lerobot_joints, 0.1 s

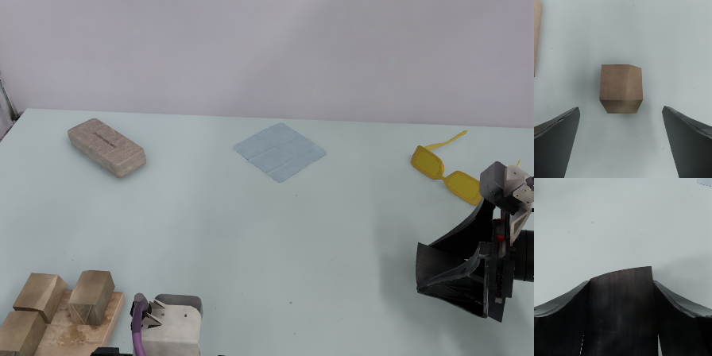R joints -6 95 42 4 -69 -46, 337 -189 96, 32 91 -27, 94 -34 -1, 61. L joints -75 80 32 -21 -52 -63, 174 108 51, 82 1 -57, -1 -100 -2, 86. Camera -34 7 565, 75 3 -67, 5 -100 1
{"right_j1.pos": -6.2, "right_j2.pos": 95.3, "right_j3.pos": 42.2, "right_j4.pos": 3.7, "right_j5.pos": -69.3, "right_j6.pos": -46.3, "right_grip.pos": 70, "left_j1.pos": -74.9, "left_j2.pos": 80.3, "left_j3.pos": 31.7, "left_j4.pos": -21.3, "left_j5.pos": -52.3, "left_j6.pos": -63.1, "left_grip.pos": 99}

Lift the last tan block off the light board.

{"right_j1.pos": -6.2, "right_j2.pos": 95.3, "right_j3.pos": 42.2, "right_j4.pos": 3.7, "right_j5.pos": -69.3, "right_j6.pos": -46.3, "right_grip.pos": 49, "left_j1.pos": -67.5, "left_j2.pos": 80.1, "left_j3.pos": 39.0, "left_j4.pos": -32.6, "left_j5.pos": -34.0, "left_j6.pos": -58.2, "left_grip.pos": 100}
